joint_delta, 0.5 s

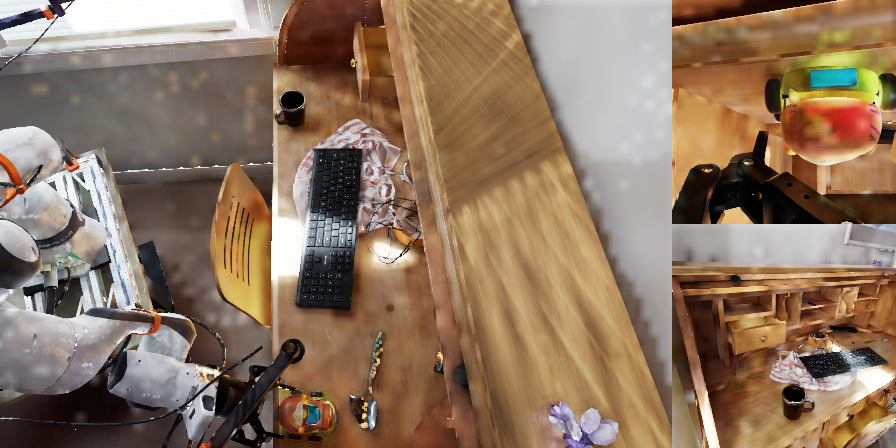R joints -92 54 16 -119 -43 225 -5, 321 -599 52, 68 -53 -51, 61 79 -1, 88. Camera 391 -693 1015, 19 41 -89, 90 -44 -1

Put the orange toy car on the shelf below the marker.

R503535511536506497492501
